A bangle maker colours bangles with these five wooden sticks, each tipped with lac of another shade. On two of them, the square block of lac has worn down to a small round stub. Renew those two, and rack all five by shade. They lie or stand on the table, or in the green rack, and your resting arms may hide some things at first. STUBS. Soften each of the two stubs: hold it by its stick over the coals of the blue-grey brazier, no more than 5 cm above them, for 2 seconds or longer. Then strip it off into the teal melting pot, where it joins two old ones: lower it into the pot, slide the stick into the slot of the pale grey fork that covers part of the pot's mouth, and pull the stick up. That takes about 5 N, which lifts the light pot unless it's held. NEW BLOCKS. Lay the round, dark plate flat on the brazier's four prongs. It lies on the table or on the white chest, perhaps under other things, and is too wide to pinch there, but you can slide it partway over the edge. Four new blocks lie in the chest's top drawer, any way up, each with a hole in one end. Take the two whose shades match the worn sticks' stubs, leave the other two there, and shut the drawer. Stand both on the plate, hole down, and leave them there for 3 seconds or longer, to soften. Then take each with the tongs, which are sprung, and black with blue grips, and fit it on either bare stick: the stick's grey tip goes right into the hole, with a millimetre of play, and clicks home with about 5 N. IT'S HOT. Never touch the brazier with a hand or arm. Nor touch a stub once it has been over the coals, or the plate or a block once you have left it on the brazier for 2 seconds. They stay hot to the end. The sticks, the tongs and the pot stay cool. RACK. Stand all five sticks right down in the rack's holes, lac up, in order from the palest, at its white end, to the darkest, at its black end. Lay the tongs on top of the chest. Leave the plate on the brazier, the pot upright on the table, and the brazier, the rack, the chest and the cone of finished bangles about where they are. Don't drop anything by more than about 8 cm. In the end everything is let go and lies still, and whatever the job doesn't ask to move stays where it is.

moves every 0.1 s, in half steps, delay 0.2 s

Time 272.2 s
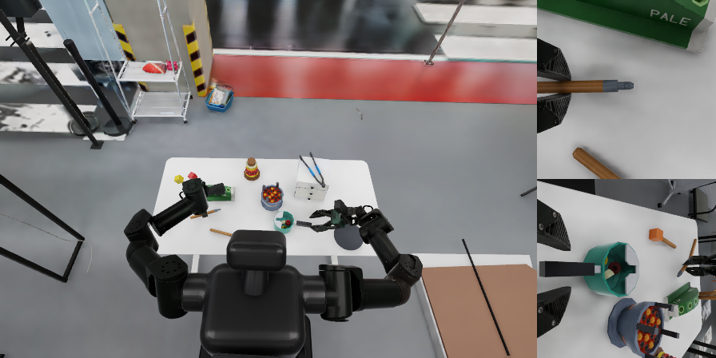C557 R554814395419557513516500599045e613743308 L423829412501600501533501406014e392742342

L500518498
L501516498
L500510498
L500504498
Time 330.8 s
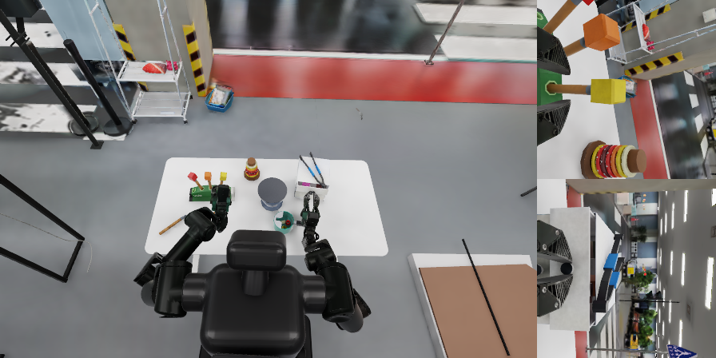C557 R559800430515500599599500485015e576776288 L445799436487543590598521504031e401770313

R493502442
R493500444
R496500464
R497500470
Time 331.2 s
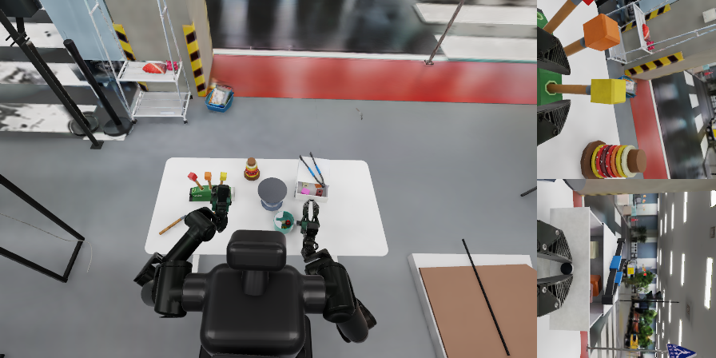C557 R558800418514500599599500486015e579774279 L445799436487543590598521504031e401770313

R497500470
R497500470
R499500476
R497500480
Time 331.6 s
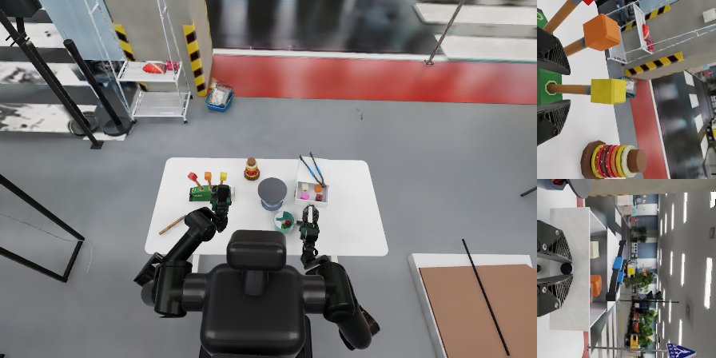C557 R557800412514500599599500486015e580773273 L445799436487543590598521504031e401770313

R498500484
R498500484
R498500484
R499500486
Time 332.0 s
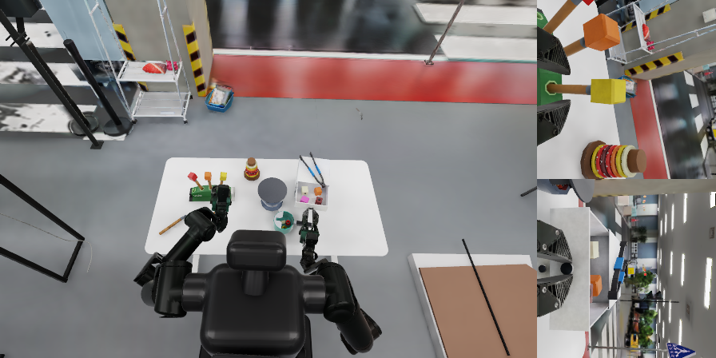C557 R556800408514500599599500486015e580772270 L445799436487543590598521504031e401770313

R499500488
R501500494
hold
hold
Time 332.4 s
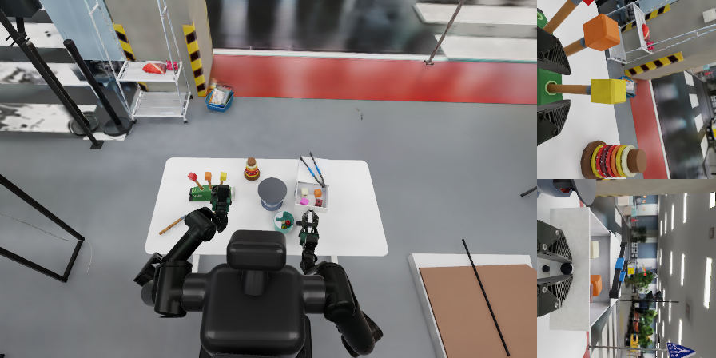C557 R556800405514500599599500486015e581771269 L445799436487543590598521504031e401770313

hold
R502500500500500500522
R502500500500500500522
R500500500500500500519
R500500500500500500508
hold
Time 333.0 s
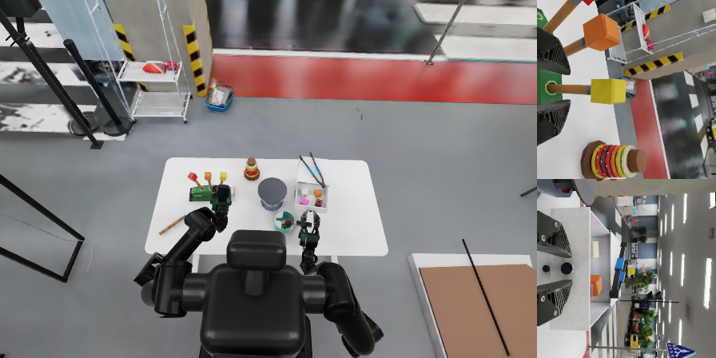C557 R556800405514500599599500486031e581771268 L445799436487543590598521504031e401770313

hold
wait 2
R500500490
R498500482
R497502480
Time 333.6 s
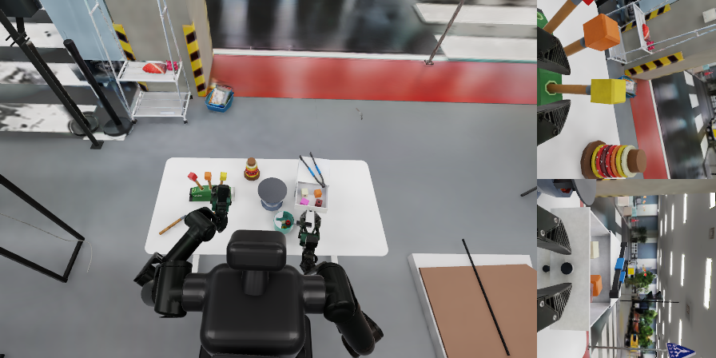C557 R556800405514500599599500486036e581771268 L445799436487543590598521504031e401770313

R499500488
R499500488
R499500486
R498502484
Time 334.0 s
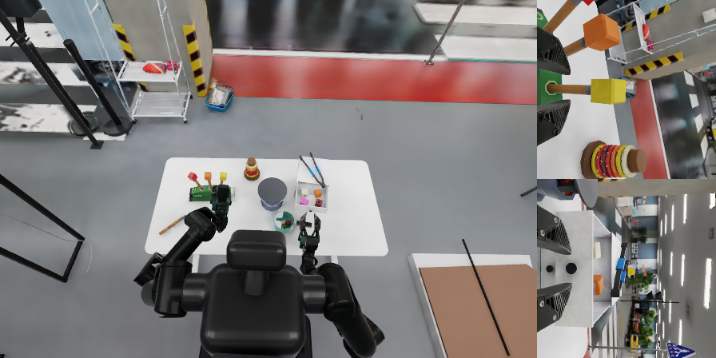C557 R555800402514500599599500486036e581770266 L445799436487543590598521504031e401770313

R496500484
R498500490
hold
hold
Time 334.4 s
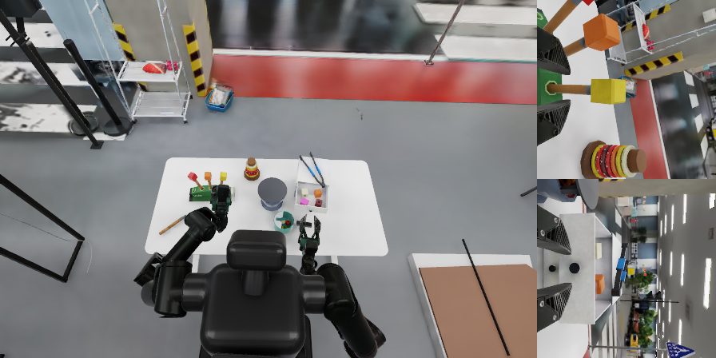C557 R555800399514500599599500486036e582769264 L445799436487543590598521504031e401770313

hold
R498478509493500504500
R493458516487500507500
R491432533479502509505
R492432545471504509505
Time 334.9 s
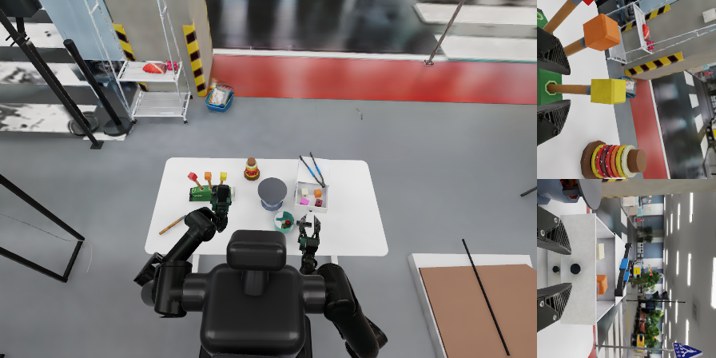C557 R555798400514505599599501486036e583768265 L445799436487543590598521504031e401770313

R494430555473502506507
R501450559472502504505
R509468555472502502505
R512476551472504504500
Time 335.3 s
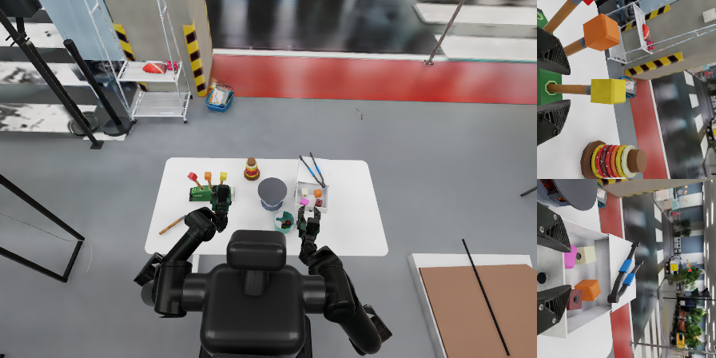C557 R553791407516529594598503483042e586769272 L445799436487543590598521504031e401770313

R516482543470504505500
R517484539468504505500
R522482532470506505505e448516613
R521482528470506505505e452504612
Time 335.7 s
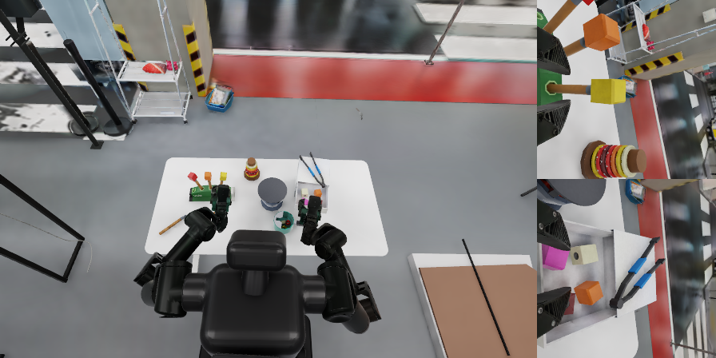C557 R554790414515553583598502481045e582773291 L445799436487543590598521504031e401770313

R521484520469506507506
R524482515469506507500
R522484505467508510500e683358573
R536494494463506500500e681328563
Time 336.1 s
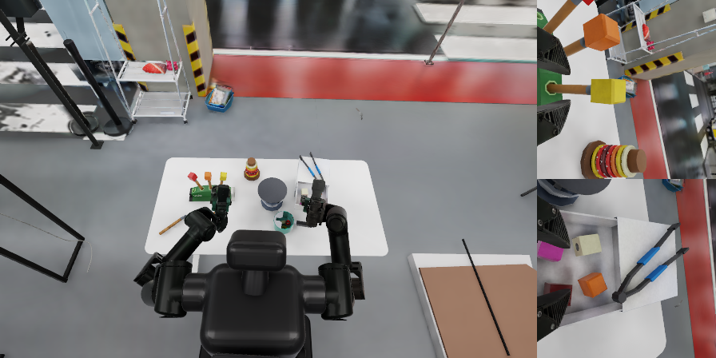C557 R557789417514573567597502477051e578771312 L445799436487543590598521504031e401770313

R540498485465506498500e613348554
R534492488471506500500
R521490493482504502500
R516492496486504501500e519448520
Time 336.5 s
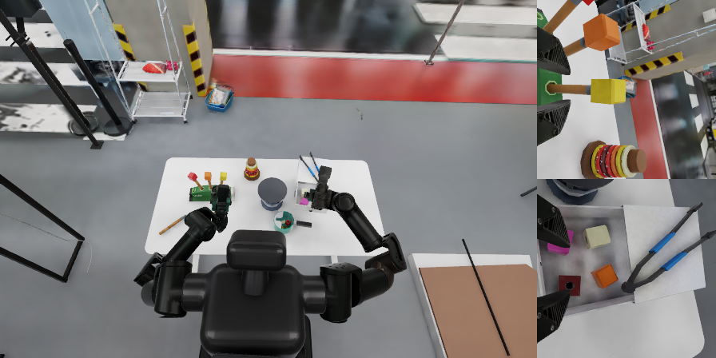C557 R561787414512588546596502473052e605745324 L445799436487543590598521504031e401770313

R512496491484504504500e517448519
R515494493482504504500
R511494495486504503500
R510496498488504503500
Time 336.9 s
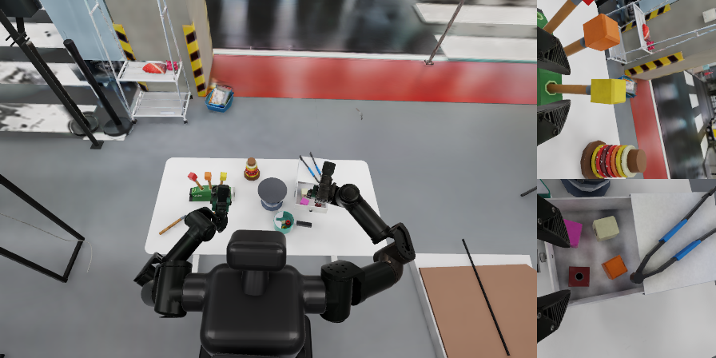C557 R563787412510594534595501470052e609735328 L445799436487543590598521504031e401770313

R509500494486504503500
R510500500492502500500
R507498504
hold
